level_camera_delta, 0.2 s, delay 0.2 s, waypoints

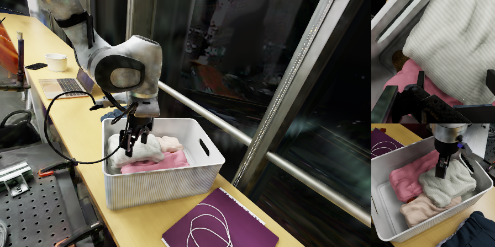R -80 414 497, 1 100 0, 38 0 92, 80. Camera 548, 11 49 86, 98 -21 0

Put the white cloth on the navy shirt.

R500521504500501500501
